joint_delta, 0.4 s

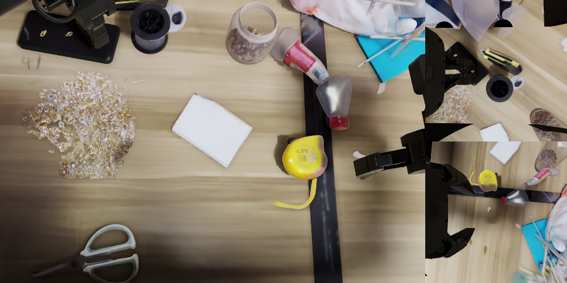R joints -77 -91 87 -110 -136 68 -47, 292 -420 71, -2 1 -100, 9 -100 -1, 100. L joints -94 6 -112 -53 75 69 -27, 539 70 26, 1 -1 -100, -82 -57 0, 7. Camera 155 -5 861, 23 -15 -96, -3 -99 14

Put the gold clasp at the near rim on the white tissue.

R500500500500500500500499 L475507513477518530506496
